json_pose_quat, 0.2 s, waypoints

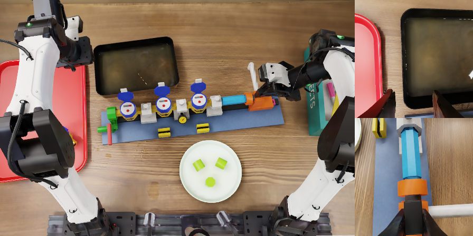R 361 -216 117, -3 64 -77, 100 5 1, 15. L 454 292 152, 32 -12 -94, 14 -97 18, 34. Camera 24 35 906, 31 0 -95, -1 -100 0
{"right": {"position": [0.361, -0.216, 0.117], "rotation": [0.243, -0.648, -0.682, -0.236], "gripper": 0.015}, "left": {"position": [0.454, 0.292, 0.152], "rotation": [0.076, 0.981, 0.084, 0.158], "gripper": 0.034}}

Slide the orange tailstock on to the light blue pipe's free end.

{"right": {"rotation": [0.243, -0.648, -0.683, -0.236], "gripper": 0.002}, "left": {"position": [0.451, 0.296, 0.125], "rotation": [0.088, 0.983, 0.083, 0.138]}}
